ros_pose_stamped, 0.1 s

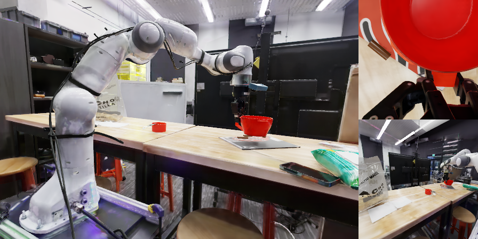R 561 -443 105, 0 0 -100, -95 30 0, 31. Camera -393 -570 227, 89 43 -14, 43 -90 3
pose: {position: {x: 0.5614, y: -0.4430, z: 0.1051}, orientation: {x: -0.590, y: 0.807, z: 0.000, w: 0.001}}
gripper: {position: 0.0306}

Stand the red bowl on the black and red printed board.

pose: {position: {x: 0.5616, y: -0.4426, z: 0.1013}, orientation: {x: -0.590, y: 0.807, z: 0.001, w: 0.000}}
gripper: {position: 0.0001}
